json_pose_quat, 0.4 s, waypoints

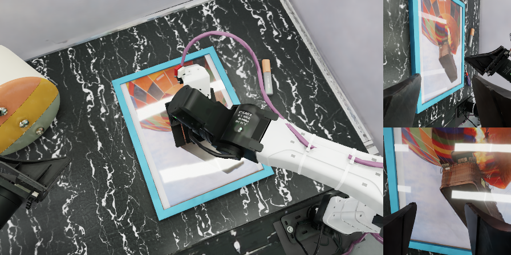R 324 -57 140, 57 18 -80, 5 -98 -18, 63. L 313 227 226, 69 -60 -41, 1 -56 83, 65. Camera 142 2 757, 27 -10 -96, -35 -94 0
{"right": {"position": [0.324, -0.057, 0.140], "rotation": [0.095, -0.949, 0.002, -0.301], "gripper": 0.063}, "left": {"position": [0.313, 0.227, 0.226], "rotation": [0.432, 0.822, 0.176, 0.327], "gripper": 0.065}}

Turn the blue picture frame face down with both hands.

{"right": {"position": [0.333, 0.003, 0.124], "rotation": [0.019, -0.944, 0.014, -0.330], "gripper": 0.056}, "left": {"position": [0.303, 0.236, 0.266], "rotation": [0.543, 0.748, 0.212, 0.316], "gripper": 0.064}}
